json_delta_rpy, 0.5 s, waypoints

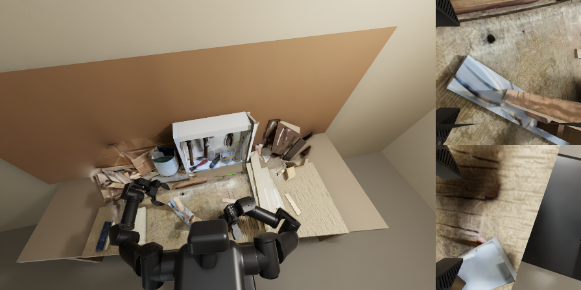R 230 -56 43, 4 25 -97, -31 92 23, 108. L 445 314 56, -13 -57 -81, -98 22 0, 108. Camera -57 -53 1244, 63 -3 -77, -8 -100 -3

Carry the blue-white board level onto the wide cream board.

{"right": {"position": {"x": -42.6, "y": 69.6, "z": -5.3}, "rotation": {"roll": -10.0, "pitch": -11.6, "yaw": 27.3}}, "left": {"position": {"x": -18.1, "y": -23.2, "z": -11.9}, "rotation": {"roll": 5.4, "pitch": -0.9, "yaw": -28.8}}}
